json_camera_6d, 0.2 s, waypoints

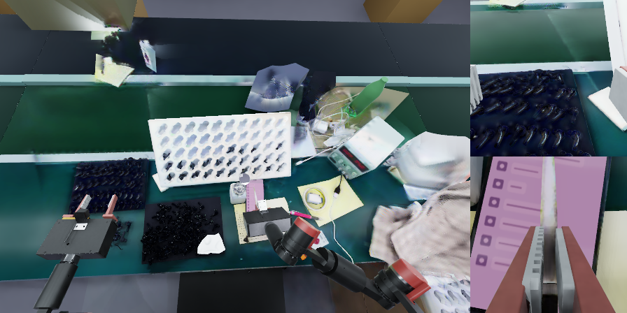R 89 197 741, -11 -11 99, 99 -12 9, 6. L -404 131 581, -4 -72 69, 100 1 7, 70. Base. Head 0 54. Camera 784, 5 -37 -93
{"right": {"position": [0.089, 0.197, 0.741], "rotation": [-0.107, -0.987, -0.122, 0.989, -0.119, 0.093], "gripper": 0.006}, "left": {"position": [-0.404, 0.131, 0.581], "rotation": [0.059, -0.693, -0.718, 0.997, 0.010, 0.073], "gripper": 0.070}, "base": [0.000, 0.000, 0.000], "head": [0.000, 0.948]}

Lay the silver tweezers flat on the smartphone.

{"right": {"position": [0.087, 0.196, 0.742], "rotation": [-0.103, -0.986, -0.128, 0.989, -0.116, 0.097], "gripper": 0.020}, "left": {"position": [-0.404, 0.131, 0.581], "rotation": [0.059, -0.693, -0.718, 0.997, 0.009, 0.073], "gripper": 0.070}, "base": [0.000, 0.000, 0.000], "head": [0.000, 0.945]}
